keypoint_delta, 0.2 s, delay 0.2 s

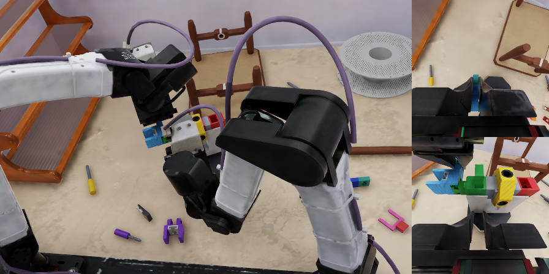R -138 632 531, -24 21 95, 97 -3 25, 22. L -203 569 614, -23 66 71, 96 1 30, 14. Camera 701, -12 73 68, 99 16 0

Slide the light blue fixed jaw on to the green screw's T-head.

R500498502504498501495499499 L503496484496509490522510500
